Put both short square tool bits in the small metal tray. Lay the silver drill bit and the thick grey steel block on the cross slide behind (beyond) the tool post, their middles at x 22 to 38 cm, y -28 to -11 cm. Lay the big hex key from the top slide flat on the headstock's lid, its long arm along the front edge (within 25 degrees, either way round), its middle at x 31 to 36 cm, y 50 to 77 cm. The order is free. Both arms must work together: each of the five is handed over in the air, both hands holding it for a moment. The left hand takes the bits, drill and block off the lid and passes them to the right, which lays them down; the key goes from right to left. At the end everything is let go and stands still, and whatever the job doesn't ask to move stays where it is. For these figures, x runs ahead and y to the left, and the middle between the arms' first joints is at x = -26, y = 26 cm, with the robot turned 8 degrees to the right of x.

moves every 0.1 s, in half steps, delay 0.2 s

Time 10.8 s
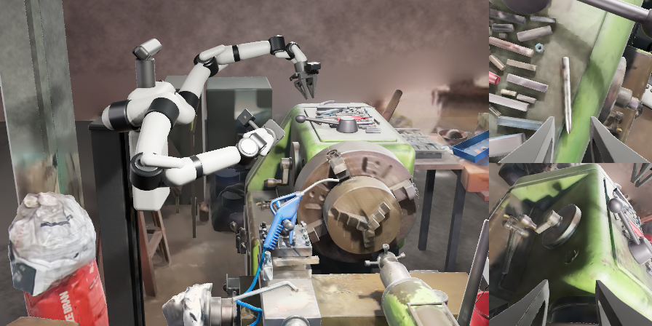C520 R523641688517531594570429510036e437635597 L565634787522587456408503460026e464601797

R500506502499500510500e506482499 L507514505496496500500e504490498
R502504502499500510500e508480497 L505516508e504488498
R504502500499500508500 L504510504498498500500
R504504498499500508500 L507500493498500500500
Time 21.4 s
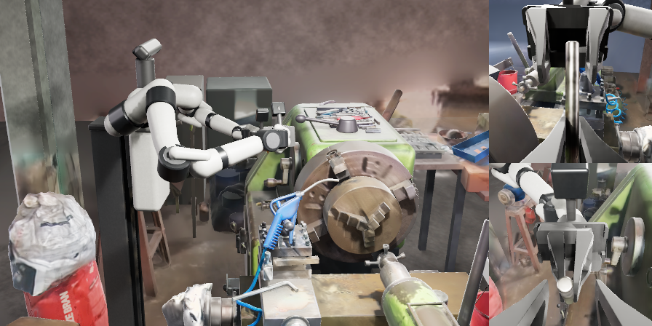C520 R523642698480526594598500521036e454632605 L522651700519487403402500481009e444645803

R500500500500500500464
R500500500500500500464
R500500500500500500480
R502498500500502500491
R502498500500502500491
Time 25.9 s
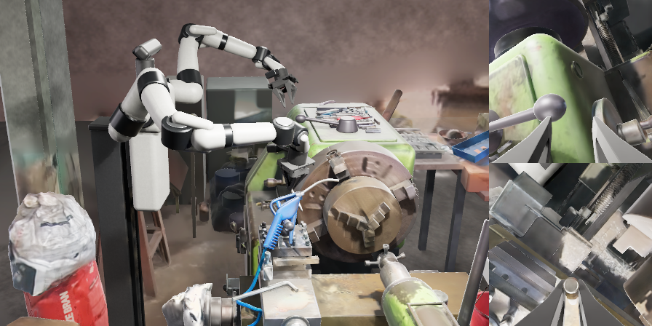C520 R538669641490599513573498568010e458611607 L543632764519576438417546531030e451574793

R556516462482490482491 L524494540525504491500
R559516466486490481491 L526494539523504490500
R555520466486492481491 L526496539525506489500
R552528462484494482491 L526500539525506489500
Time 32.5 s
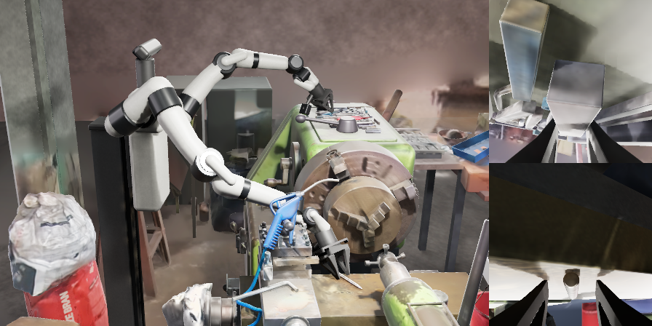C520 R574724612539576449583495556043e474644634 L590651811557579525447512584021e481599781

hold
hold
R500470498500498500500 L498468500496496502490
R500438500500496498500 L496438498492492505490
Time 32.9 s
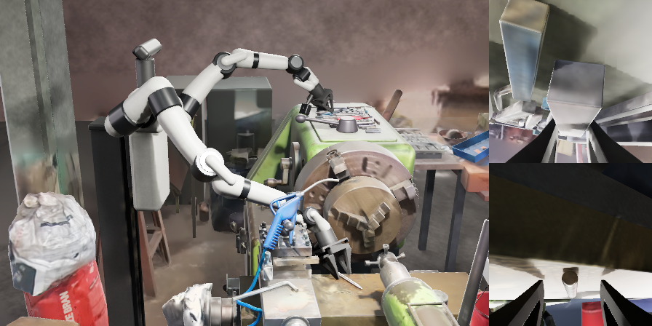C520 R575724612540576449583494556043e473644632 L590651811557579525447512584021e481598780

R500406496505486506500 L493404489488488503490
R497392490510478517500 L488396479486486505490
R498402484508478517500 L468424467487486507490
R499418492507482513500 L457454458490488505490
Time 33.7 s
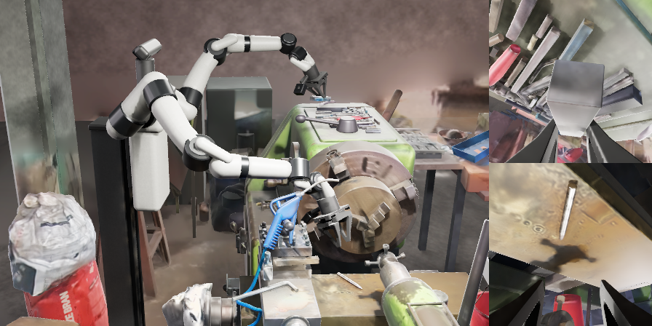C520 R574695613537587467569498572043e470629619 L578630801545587518434519572021e471585786

R474446519514490519500 L441490452485488508490
R491454507507494509500 L465480472490492503490
R483460514509498509500 L466476467490492501490
R460468524516500516500 L451486459488488505490
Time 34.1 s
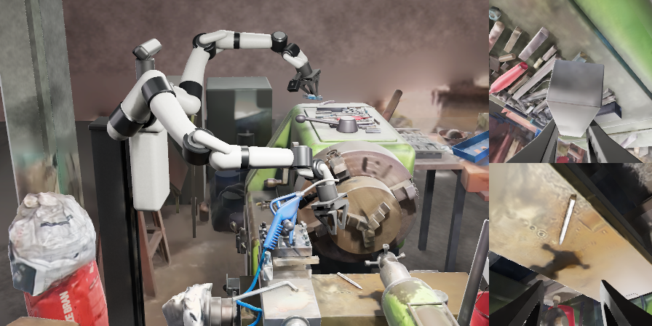C520 R570686618530593477564498576043e469624617 L569630794540590515428521566021e461582792

R454462525516500518500 L442488446485490506490
R474468517509498511500 L464482466490494501490e466510524
R470474521509500511500 L468484461488492501490e474514523
R455478533514504517500 L457496450485486506490
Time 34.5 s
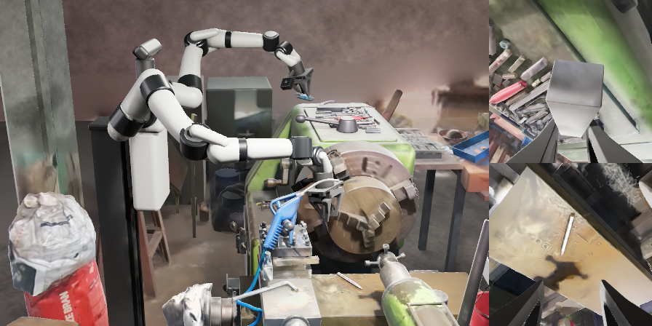C520 R563680623520597488566496575043e468620614 L560629787536593511422523559021e453582797

R449474536516504518500 L447498437485488508490
R470478519509504511500 L467490457488494503490
R468480519509506511500 L473488457488492503490
R451482533514508517500 L464500447485486508490
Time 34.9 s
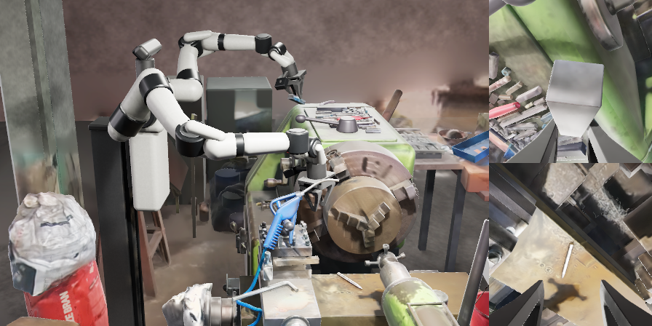C520 R555675630509600498567496575043e465616612 L552630778531595505417524550021e448583800

R446478538514508519500e479460488 L451512433483488510490e482492502
R468482517507506511500e490458497 L469502457488492505490
R472476517509506509500 L477496454488492503490
R461472534516510514500 L470504445485486506490
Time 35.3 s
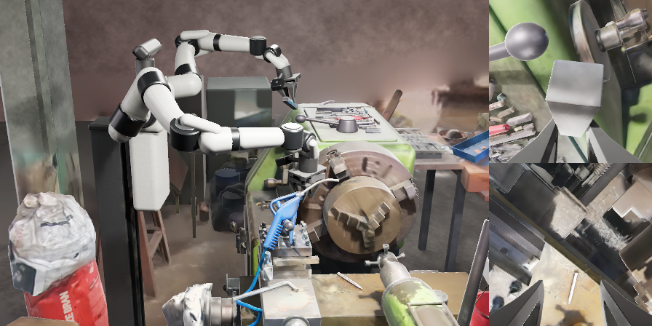C520 R545673637497600506569498572043e462612609 L544633769525597499411524539021e446582801

R450474537516510518500 L461518432483488510490
R450480539518510518500 L465522435481486510490
R453478535518510518500e481466496 L471522435481484508490e506512503
R459478532516510516500e484464500 L471522437481486508490
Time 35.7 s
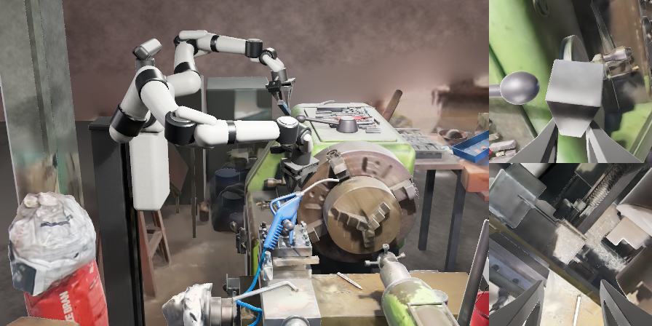C520 R537667646487597521575495566043e459607608 L538636759519598491406521525021e445583801

R472472535518512514500 L470530441481486510490
R473470533520512514500 L471536437481484510490
R472474535520510514500 L473534436481486510490
R474478535520510514500 L470544443481484514490
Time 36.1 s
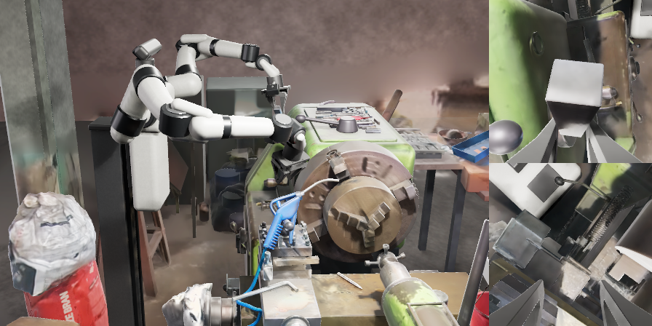C520 R529662654478591535579496561043e456603607 L533639746517596479403519511021e448586802

R477482533520512516500 L468546445483482514490
R479482532518510514500e494486503 L470536445485486510490
R483484532520510514500e496486502 L472534445485486512490
R493478531519512512500 L474534440485484512490
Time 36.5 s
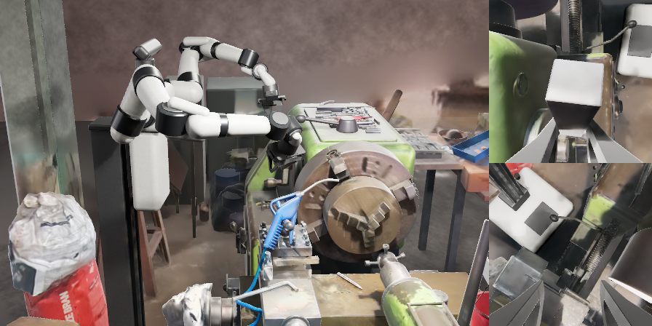C520 R524657661472582549583496555043e454601606 L527646733512594467401512498021e451586800

R499476526519514512500 L474534440485484510490
R501478526521514512500 L477530438487486509490e528496481
R503482526521514510500 L479526434487488511490e531494475
R503484530521512510500 L483524433487486511490
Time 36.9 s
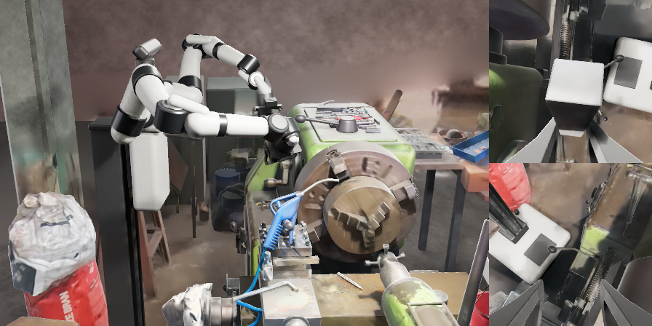C520 R522652668469571563588495548043e454601606 L522651720511590457401505486021e455583796

R502490518513508507500 L494516460492490505490
R504488520513510509500 L503498455
R505482528519512510500 L514484440e533476454
R505480530523512510500 L517480428e539474446
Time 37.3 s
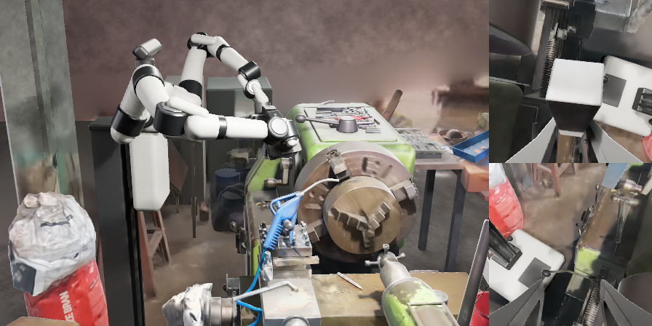C520 R523649672470561573591495541043e453602606 L520654710509588453402498478021e461581790

R506478538528514513500 L508496463
R509474543530518517500 L499508492
R508474553532518517500
R504476556532518515500
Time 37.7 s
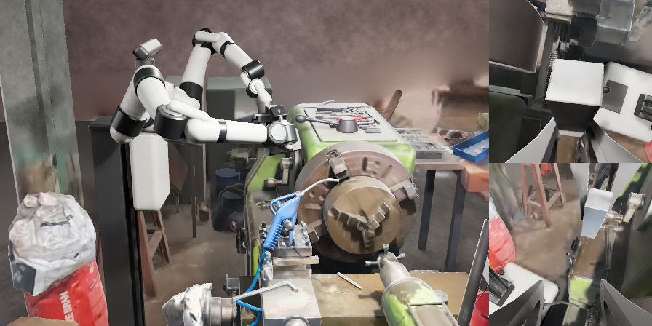C520 R524644680474543586595497530043e453604605 L522652702509588454402499479021e465577784

R500488536519510510500 Le505518508
R495502531507504505500 Le505522510
R495510533 L504500502
R490512539502500504500 L504500504
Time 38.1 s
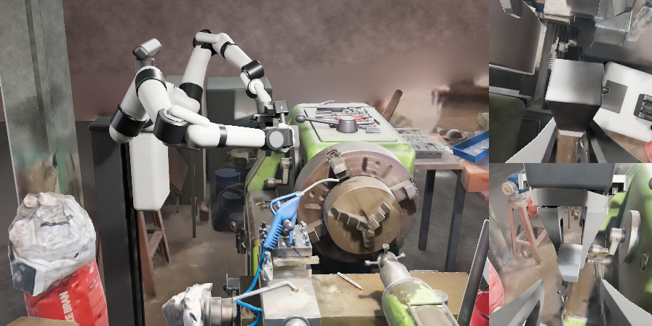C520 R526639687480529594598498521043e454607605 L521651701509588453402499480021e466579784

R491510533 L502498502
R495510525 L502498502
R494510521500500504500e504516502
R494510519e504516500 Le505520508
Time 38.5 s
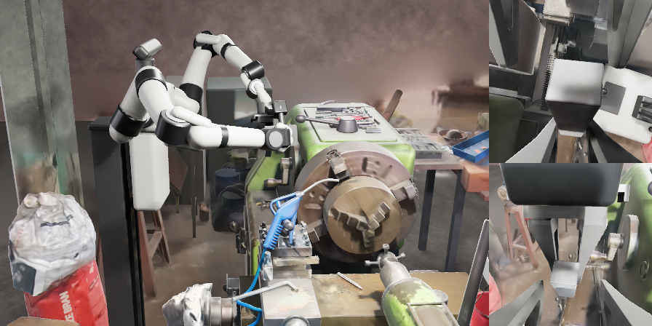C520 R524640693480527594598498521043e455608606 L522652701509588453402499479021e466580785

R496510517 Le505522508
R500506516
R498506516500500500500
R497506512
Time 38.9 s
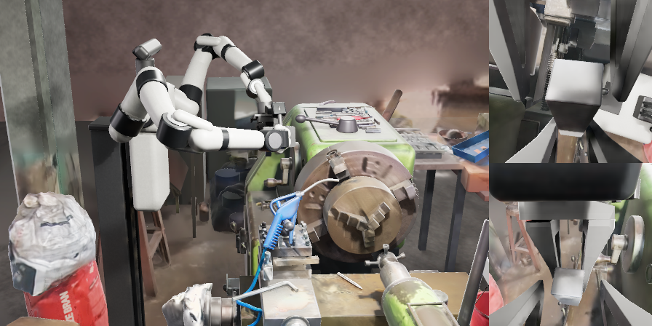C520 R523642696480526594598500521043e455610606 L522652701509588453402499479021e466582786

R497506506
R498506502
R498506502
R500506502
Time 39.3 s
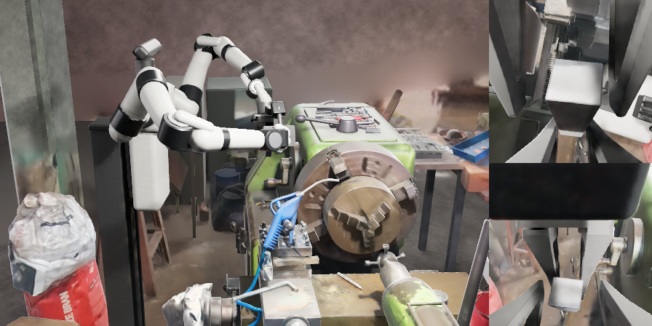C520 R523641698480526595598500521043e456610606 L522652701509588453402499479021e466582786

R500506502
R498504502
hold
hold
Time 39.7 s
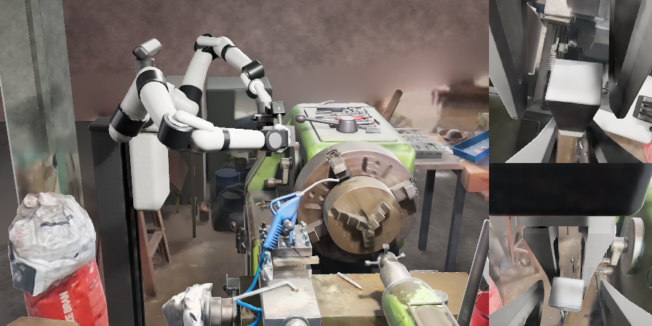C520 R523642698480526594598500521043e456610606 L522651701509588453402499479021e466582786

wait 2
R500500500500500500460
R500500500500500500460
R500500500500500500472
R502500498500500500479 L498500498
R502500500500500500479
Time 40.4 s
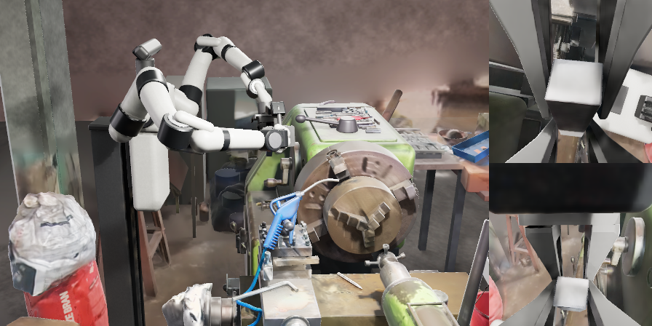C520 R523642698480526594598500521022e456610606 L522651701510588453402500479021e466583786

R502500500500500500479
R500500500
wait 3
L500500498500500500514
L500500500500500500510
L500500500500500500508
hold
hold
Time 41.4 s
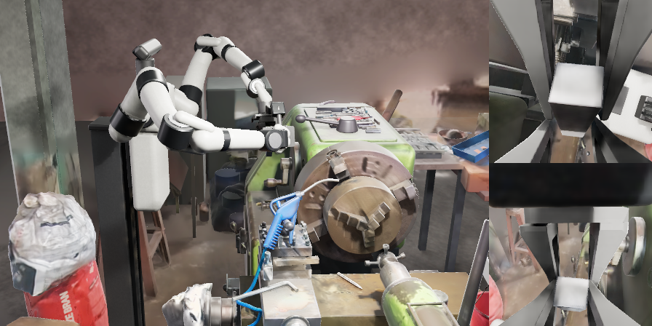C520 R523642698479526594598500521022e456610606 L523651701510588453402500479029e466583787

hold
R503496472498498498490 L491510529
R508494445494496497490 L486516556
R511496451494500497490 L489514545
R510500459489498491490 L501498544504508498500
R500506462483490488490 L506490560512516495500e474536535
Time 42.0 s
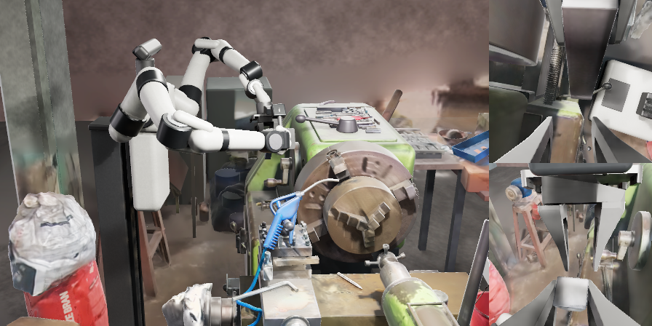C520 R524644691478529593598502522022e455609606 L522653708510588453403500478029e463587792

R502504460480488486490 L511488567510512495500e472544537
R506504457478490486490 L514486561510516495500
R502506458478488486490 L519482564513520493500
R502506464481490488490e496494496 L518476552513520491500
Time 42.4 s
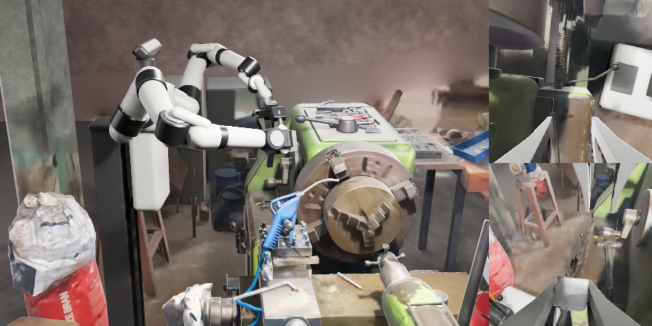C520 R522647685473543586595499531022e454607605 L524651721509591460401505490029e458593798

R502508462480490486490e496496496 L519474550513520491500
R500514458478488486490 L520476556515522490500
R494516466481488490490 L519478550513518493500e487532513
R500508466481490488490 L523474550513518491500e491532511
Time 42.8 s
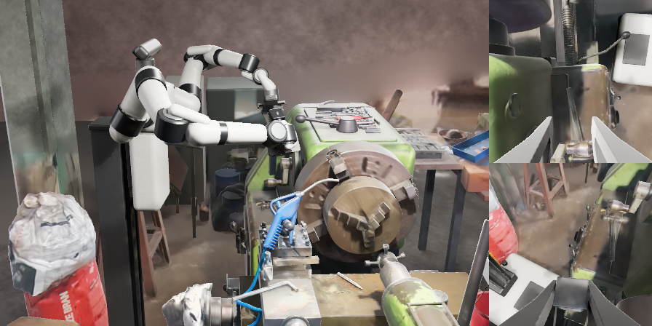C520 R522651677470558576592497539022e454605605 L528647732510595469401513507029e454597801

R502512458476488486490 L526478558515522490500
R500512462479490490490 L519486550512516495500
R504514461479490490490 L521482550514516495500
R509518455476488486490 L524478558517522492500
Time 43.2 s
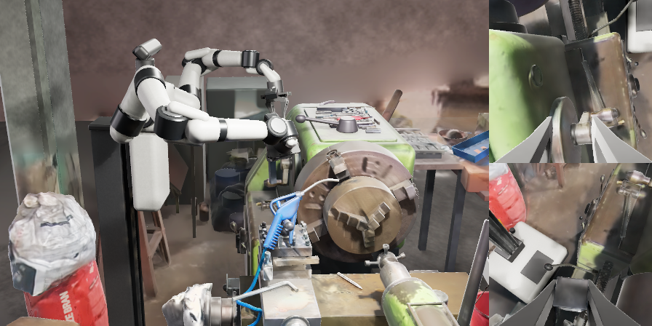C520 R522654670469570564589497546022e453604605 L534641742513596476404518522029e452602803

R510514461481492488490 L524478552513516493500
R512514463479492488490 L523480550513518493500
R519518454474488485490 L526480558517524490500
R518516460481492488490 L523482550513516493500
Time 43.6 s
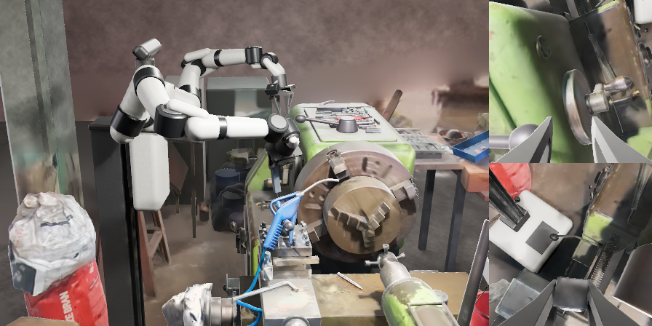C520 R524658662472582551585497552022e454603606 L538637752516598485410521538029e451603804

R524518459481494488490e509486511 L525484550513516493500
R533524452474490485490e514486515 L532484557519522490500
R530514461480494486490 L525488548515516492500
R535510468484494486490 L522492538515516494500
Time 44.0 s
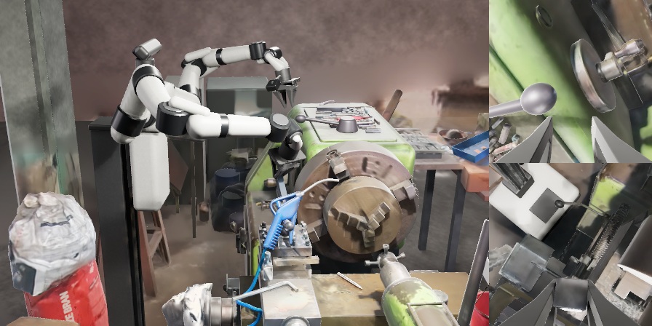C520 R528665652476591533582501557022e455602607 L545633763522597492418523553029e452603804

R544516457480494482490 L529494543517520492500
R546518455480496484490 L531492545515516492500
R546516459482498486490 L532496539515516492500e511468489
R552520458482498484490e524502520 L534500539515520492500e513464487
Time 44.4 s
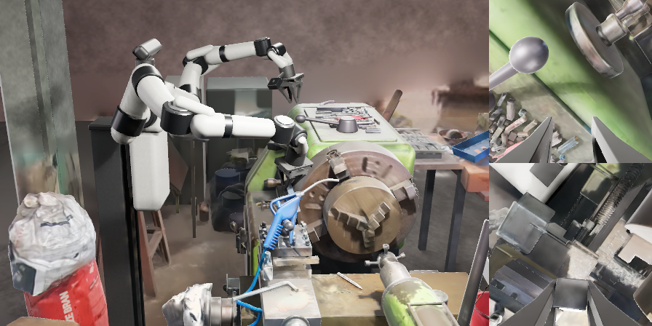C520 R535669643484597520580501560022e458602609 L549631772526597499427520565029e454600803

R556520456482496484490e524502522 L536494538515520490500
R535506472489496489490 L524490522509512491500
R534510478491498489490 L522504520512512495500
R549514467486498485490 L529514529514516495500
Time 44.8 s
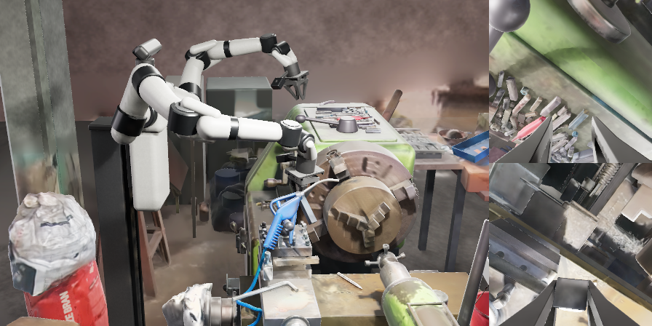C520 R543674635492599508580502560022e463604613 L556629779532595504436518575029e456595800

R556520456482498484490 L536516538515516492500
R533514474489498491490 L523514524510512497500
R532516481491500491490 L522518522510512497500
R547520469484500486490 L533516527514516495500
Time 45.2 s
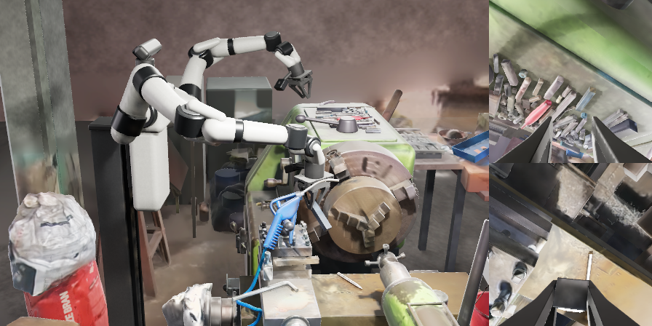C520 R552678628500600497579501561022e466606616 L561630784537592509445515582029e460593797

R554526456482500484490 L538522534515518494500
R532518477491500491490 L524516518510512497500
R528524483489502491490 L526516517510514495500
R541534472482502486490 L537516524513520493500
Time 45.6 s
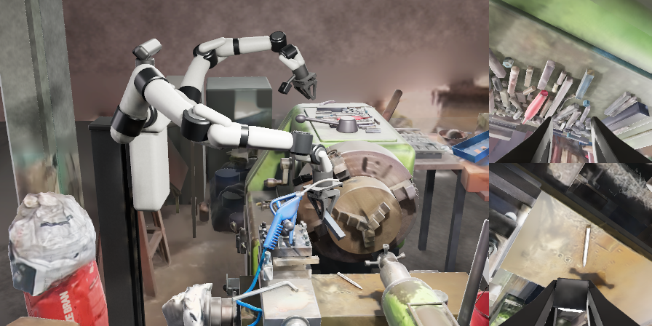C520 R560683621508599487580501560022e470610619 L568633790542590512454509588029e465592794

R545538467482504484490 L538522532515518494500
R529550473480510486490 L537542526514518497500
R524560479480514484490 L541552524514518495500
R517554488483510488490 L532554519512514497500
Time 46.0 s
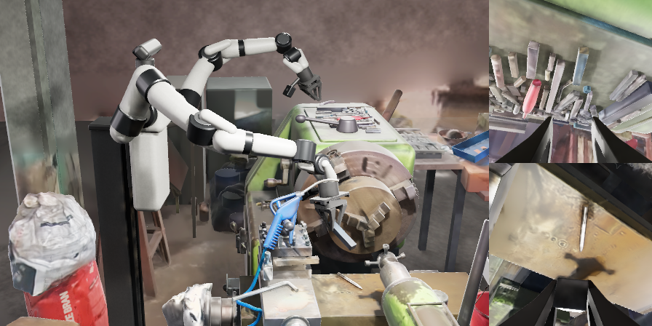C520 R567690615518595474582501557022e473615623 L576636796550585514467504594029e470595791

R502558502485512490490 L515534506504506500500
R492562505485516490490e494550499 L506508499
R491562509487514489490e494552501 L504496500
R490544505493510495490 L504496500
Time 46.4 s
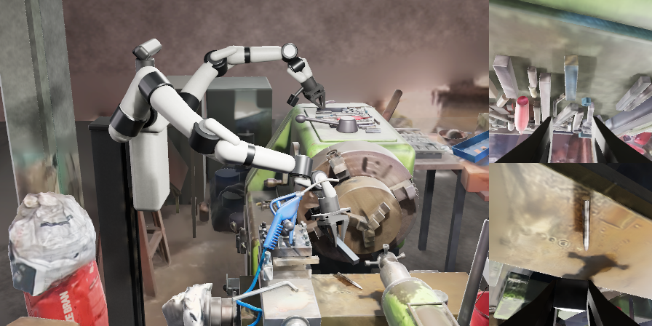C520 R569703614523589460587500550022e474622625 L579643798551584515472500596029e474598788

R494528499491510495490 L504496500e502486496
R498522500491510493490 Le500486496
R496526504493508495490 L500498496
R492526503494508497490 L499502492
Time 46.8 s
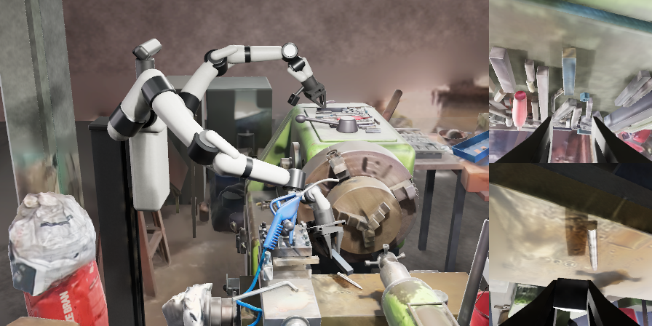C520 R567710615523586454591498542022e474629626 L580642800552584516471499596029e474597788

R492522499494508499490 L498504496
R496516496494506499490
R500510496496504496490 L500498504
R500510498496504496490 L500498504
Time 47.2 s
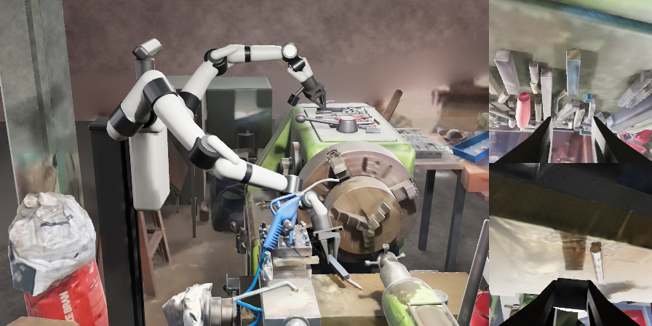C520 R565716616522584451592499538022e474632628 L580643798552584515473500596029e474596788

R498510496494504497490
R498512498496504498490
R500506498
R501500494
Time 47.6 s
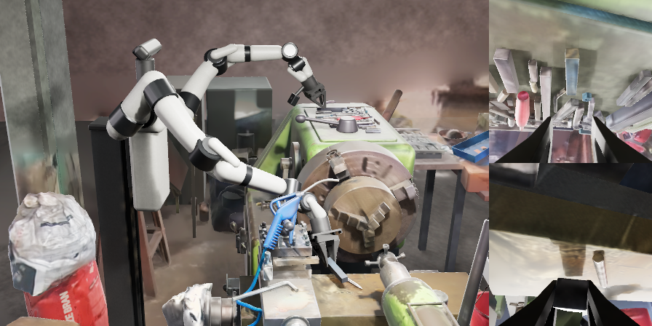C520 R565719617521583449593498536022e474634629 L580642798552584515472500596029e474596788

R503494494
R503494494
R503494494
R503494494
R503494494
R502496496
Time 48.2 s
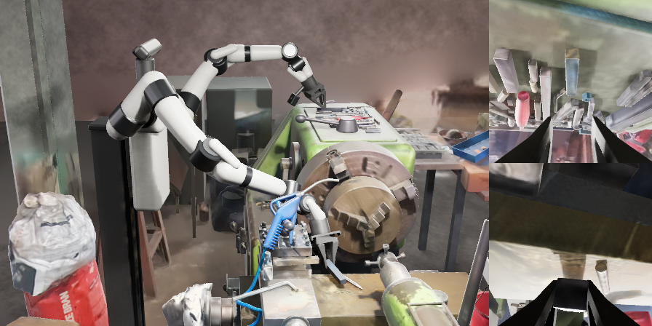C520 R564720617521583448593499536022e474634630 L580642798552584515472500596029e474596788

R502496496
R502496498
hold
hold
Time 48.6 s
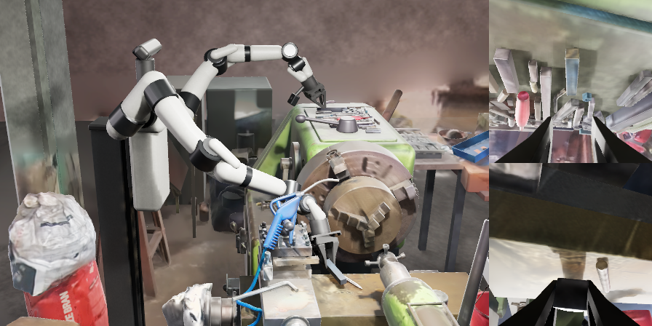C520 R565719617521583448593499536022e474634630 L580642798552584515472500596029e474596788

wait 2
R500506500496500498490 L508516503500500500491
R500512500 L515528504500500500491
R498518504496500498490 L513536509502500502494
R495524509 L503540510
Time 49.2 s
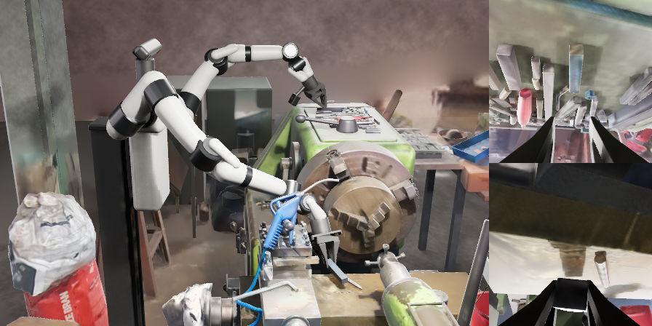C520 R565719615522581445594498535022e475635631 L582643798554583514473501596020e475597787

R495522507498500500490 L501532508
R494520503 L500524504
R498514502498500498490 L498520502e502492496
R498514504 L498520502e502490496
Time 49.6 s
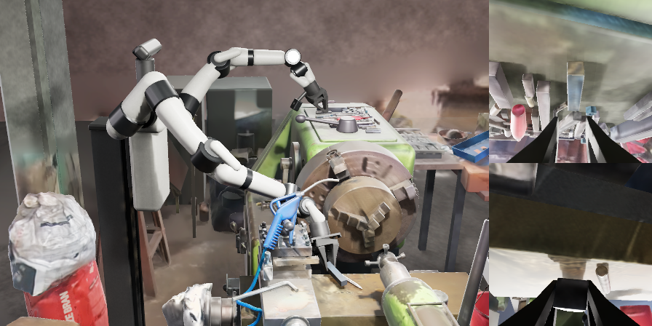C520 R565722616522579444594499535022e475636633 L583648799553584515472501596020e477598786

R497516506498500500490 L500516498
R494518505 L503508492
R496514504 L500512496
R496510504 L498510498
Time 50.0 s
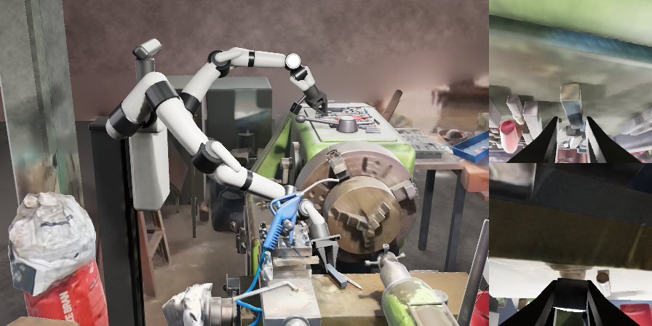C520 R565723616523578442594499535022e476637634 L583652800553584516472499596020e477598785

R498506502 L498506500
R498506502 L498508500
R498506502 L498508500
R498506502 L498508500
R498504502 L498506498
hold
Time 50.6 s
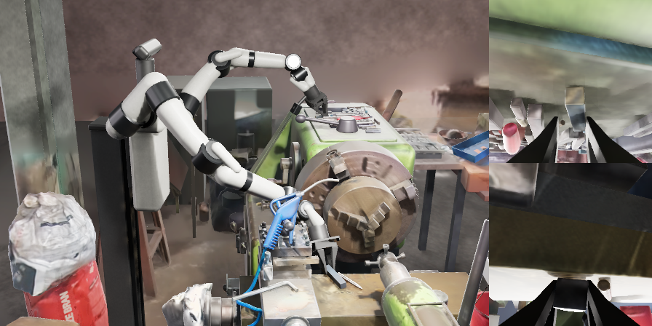C520 R565724617523578442593499535022e476638635 L583652799552584515472500596020e477598785

hold
hold
hold
hold
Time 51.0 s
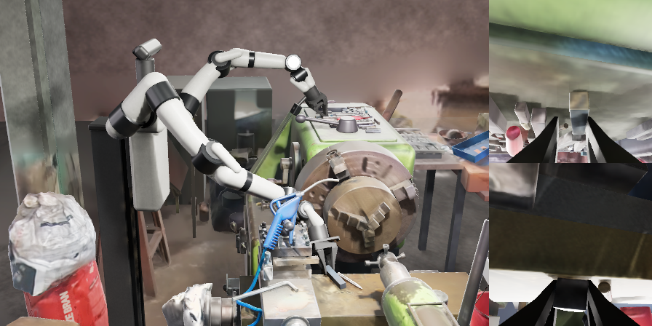C520 R564725617523578442594499535022e476638635 L583653799552584515473500596020e477598786

hold
R500502500498498500514 L500500500500500500480
R500500500498498500511 L500500500500500500480
R498500500500500500510 L500500500500500500492
R498502502 L500500500500500500492
L500500500500500500491
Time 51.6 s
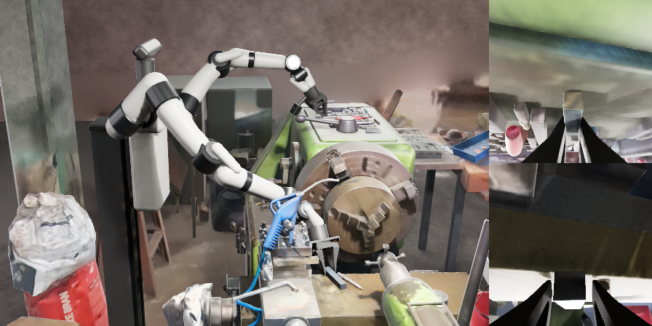C520 R565724616523578442593499536031e475637634 L583653799553584515473500596009e477598785

hold
R500472500508498503500 L498470498496496502491
R504442498515496506500 L496440498492492505492
R516406482517486510500 L498402496490486505491
R519398474517478512500 L499378492490484505491
R519406474517480510500 L483404476488484505491
